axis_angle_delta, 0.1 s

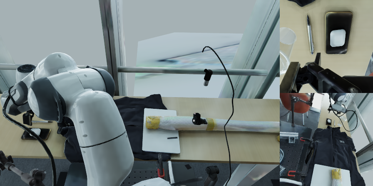R 492 546 152, -1 27 -96, -100 -1 1, 89. Camera -135 -38 978, 71 4 -70, 5 -100 0

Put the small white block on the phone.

position: 0.1 0.2 -0.2; rotation: 0.83 0.56 -0.02 0.1; gripper: 8.9
